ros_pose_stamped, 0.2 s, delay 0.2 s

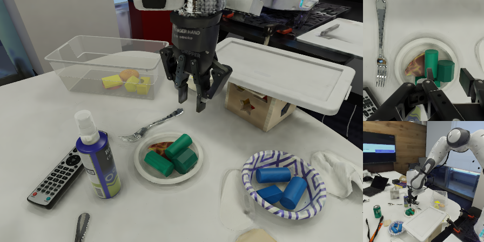R 585 162 146, 0 -1 -100, -11 99 -1, 41. Camera 844 420 405, -51 -57 -65, -74 67 0
pose: {position: {x: 0.5852, y: 0.1617, z: 0.1464}, orientation: {x: -0.057, y: 0.998, z: -0.005, w: 0.001}}
gripper: {position: 0.0407}

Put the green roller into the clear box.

pose: {position: {x: 0.5981, y: 0.1528, z: 0.1377}, orientation: {x: -0.061, y: 0.998, z: 0.001, w: 0.001}}
gripper: {position: 0.0402}
